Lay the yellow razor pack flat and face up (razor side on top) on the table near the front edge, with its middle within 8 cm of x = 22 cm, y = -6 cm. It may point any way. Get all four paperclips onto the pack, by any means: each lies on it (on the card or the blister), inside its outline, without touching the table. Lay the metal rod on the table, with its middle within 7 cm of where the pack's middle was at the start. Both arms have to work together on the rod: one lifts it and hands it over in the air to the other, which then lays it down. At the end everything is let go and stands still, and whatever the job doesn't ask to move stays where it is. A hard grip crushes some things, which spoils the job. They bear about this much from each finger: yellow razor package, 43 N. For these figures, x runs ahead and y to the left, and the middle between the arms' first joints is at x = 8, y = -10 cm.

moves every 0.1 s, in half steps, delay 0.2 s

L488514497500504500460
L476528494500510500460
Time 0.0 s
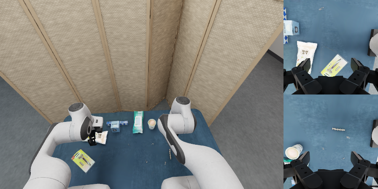C548 R552710353498600500507500400085e560624236 L426710341503600498513498401085e436625225

L457552489500518500460
L439574484500524502460
L421600479500532502466
L410616474502536502475
L398630469502542502484
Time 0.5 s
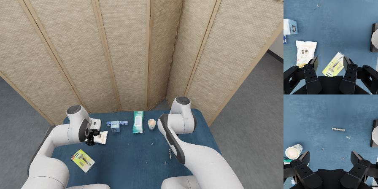C548 R552710353498600500507500400085e560624236 L422714341503600499507498400054e435624226

L392640466500546500493
L390644464500548500500
L388646466500548502500
L394648469500548502500
L400650471498548502500
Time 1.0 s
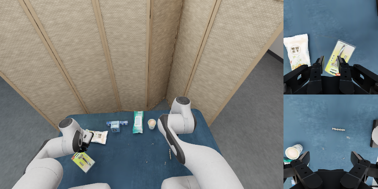C548 R552710353498600500507500400085e560624236 L404735336502600500482500402029e432621232

L420646474496544502500
L433644479496540504500
L455628487496536504500
L474614492496530504500
L486590497496522504500
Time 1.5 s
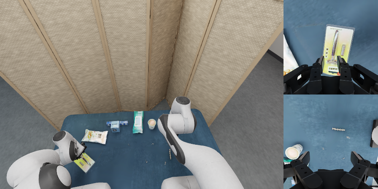C548 R552710353498600500507500400085e560624236 L386761331502600502455503411029e424617257

L488568499496516504500
L488544501496510504500
L488526501496506504500
L490514503
L494508504
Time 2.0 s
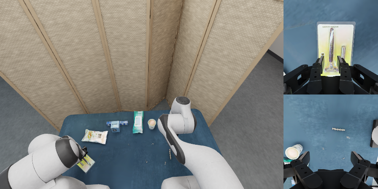C548 R552710353498600500507500400085e560624236 L385774329501600501445502416029e421619278

L496506502
L498506500
L498506500
L498506500
L498504500
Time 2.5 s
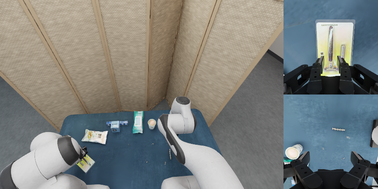C548 R552710353498600500507500400085e560624236 L384775330501600500445501417029e421619280

hold
hold
hold
hold
hold
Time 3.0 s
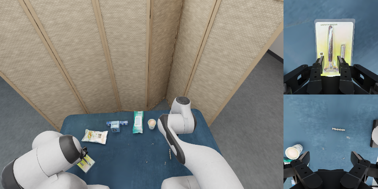C548 R552710353498600500507500400085e560624236 L384776330500600500444500417029e421619282

L500510498
L500518498
L502520498
L504524500
L502524500
L500524502
L496520500
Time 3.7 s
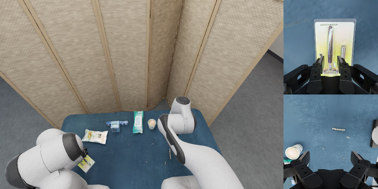C548 R552710353498600500507500400085e560624236 L384778330501600501445501417029e422620286

L494518500
L496518500
L496516500
L498514500
L498510500
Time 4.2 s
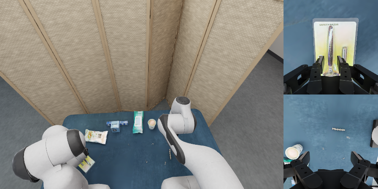C548 R552710353498600500507500400085e560624236 L384781330500600500444500417029e422622291

L498506502
L498504502500502498471
L498502502502502498471
L498500502502500500475
L498500500500500500484
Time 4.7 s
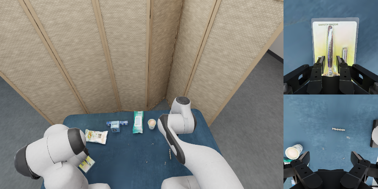C548 R552710353498600500507500400085e560624236 L384782330500600500444500417021e421623293

L500500500500500500490
L500500500500500500492
L500500500500500500492
L500500500500500500492
L502488500
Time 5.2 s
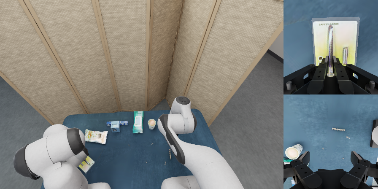C548 R552710353498600500507500400085e560624236 L384782330501600500444501417008e421623293

L502474500
L520460497
L543448493
L585448486498496494492
L616454478497496490492
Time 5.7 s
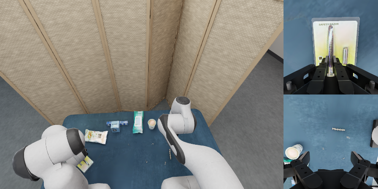C548 R552710353498600500507500400085e560624236 L382781330498600499442498418008e421622290

L644464472487494485492
L657474469479494483492
L671480466471496486492
L681486466466498492492
L685488463468498502492
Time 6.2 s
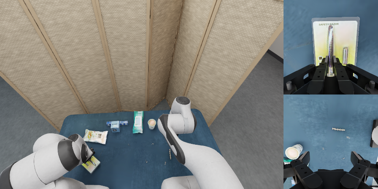C548 R552710353498600500507500400085e560624236 L400776327502600492443495418008e423618278

L687490461471496508492
L685492457481496515492
L682492454487496519492
L678490450497498520492
L674490448505498518492
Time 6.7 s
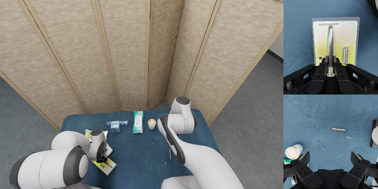C548 R552710353498600500507500400085e560624236 L433775323499597476442480421008e431617276

L668490447513496513492
L664490451519496509492
L653490458524494500492
L643492464526494494492
L624498469525494488492
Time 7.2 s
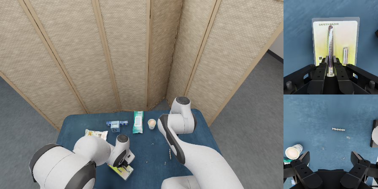C548 R552710353498600500507500400085e560624236 L466775316489598482442479421008e440617274

L608504471523494486492
L586516474517492485492
L568526475513492487492
L542536479509494491492
L521540483504496496492
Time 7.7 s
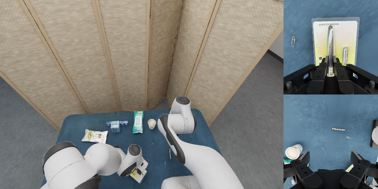C548 R552710353498600500507500400085e560624236 L489775312498600498442497419008e446618273

L507536488
L500530494
L500520498
L500514498
L500508496
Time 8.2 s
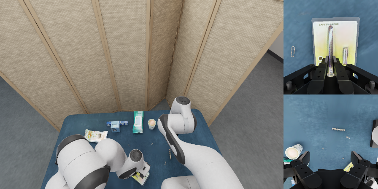C548 R552710353498600500507500400085e560624236 L493780310500600500442500418008e452620280

L498506494
L498504496
L498502496
hold
hold
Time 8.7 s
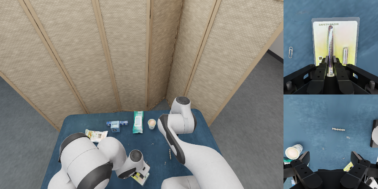C548 R552710353498600500507500400085e560624236 L493782309500600500442500418008e453621282

hold
hold
hold
hold
hold
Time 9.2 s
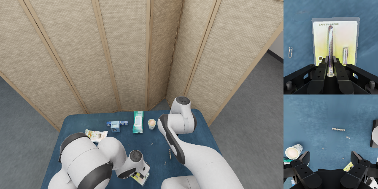C548 R552710353498600500507500400085e560624236 L493782309500600500443500418008e453621282

hold
hold
L498500500500500500523
L498500500500500500523
L498498500500500500522
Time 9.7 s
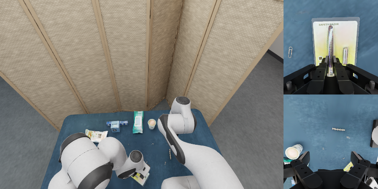C548 R552710353498600500507500400085e560624236 L493782309500600500444500417008e454621282

L500498500500500500513
L500480500500504500500
L502462500500506500500
L524444508500526500494
L539430515500544502494
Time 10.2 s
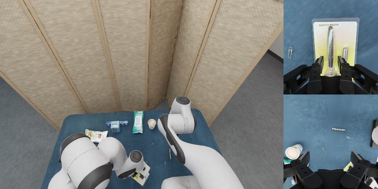C548 R552710353498600500507500400085e560624236 L494782309501600500443501417031e453621281

L574436525500564502500
L608446534500578502500
L638466538500590504500
L658484539498598506500
L668502540496604506500
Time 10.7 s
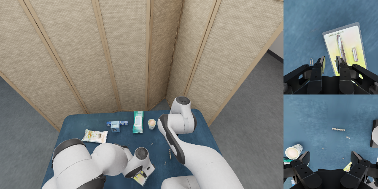C548 R552710353498600500507500400085e560624236 L505772312503600502421503439025e451619275

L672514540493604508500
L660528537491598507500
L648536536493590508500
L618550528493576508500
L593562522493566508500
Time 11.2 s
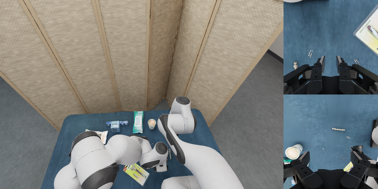C548 R552710353498600500507500400085e560624236 L533770319503600503400503497025e460624285

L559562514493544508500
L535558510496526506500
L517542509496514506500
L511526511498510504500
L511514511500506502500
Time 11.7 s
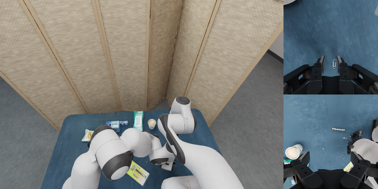C548 R552710353498600500507500400085e560624236 L546780322502600500404502527025e470634296

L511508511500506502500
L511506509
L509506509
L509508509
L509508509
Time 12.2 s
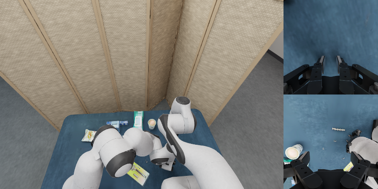C548 R552710353498600500507500400085e560624236 L546783322501600499404501529025e472636299

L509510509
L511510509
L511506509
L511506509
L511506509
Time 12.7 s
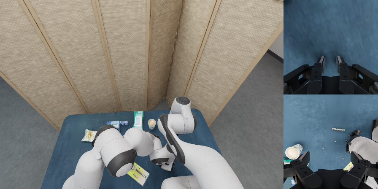C548 R552710353498600500507500400085e560624236 L546784322500600499404500529025e473637299

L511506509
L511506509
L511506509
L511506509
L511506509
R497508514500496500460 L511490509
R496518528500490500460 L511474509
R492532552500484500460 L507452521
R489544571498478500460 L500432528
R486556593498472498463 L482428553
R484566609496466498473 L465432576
